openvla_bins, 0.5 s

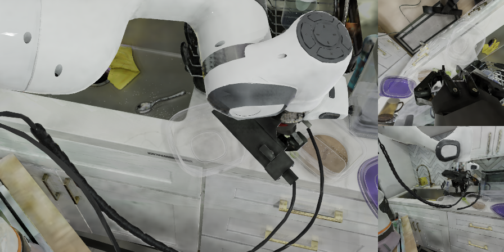R 142 12 807, -4 33 94, -65 -73 23, 41. Camera 820, 0 -54 -84

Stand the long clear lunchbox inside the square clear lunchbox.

210 155 112 141 146 121 116
